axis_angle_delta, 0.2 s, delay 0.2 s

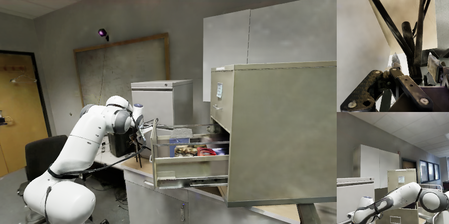R 720 358 219, 21 34 -92, -96 24 -13, 49. Camera -180 -550 739, 82 53 -22, 54 -84 -4

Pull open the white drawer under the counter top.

position: -3.0 -1.8 4.6; rotation: -0.99 -0.08 0.13 3.9; gripper: 4.8
